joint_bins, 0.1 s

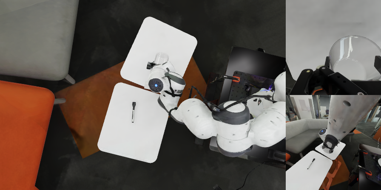R joints 43 65 -41 -114 26 159 82, 557 -118 50, -1 -49 -87, 100 0 -2, 81. Camera 584 212 1453, 2 -9 -100, -97 -24 0

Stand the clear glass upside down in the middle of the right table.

130 132 127 130 127 127 131 116
